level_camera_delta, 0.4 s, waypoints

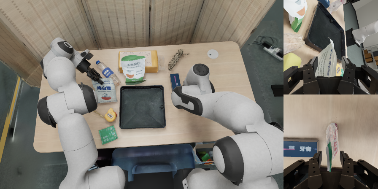R 234 1065 414, -2 100 0, 12 0 -99, 40. L -251 1053 517, 72 49 -49, 9 -77 -63, 50. Camera 1194, -1 93 38, 100 1 0

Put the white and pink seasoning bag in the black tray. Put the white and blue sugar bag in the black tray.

R503503501500500499460 L501499494505501501450
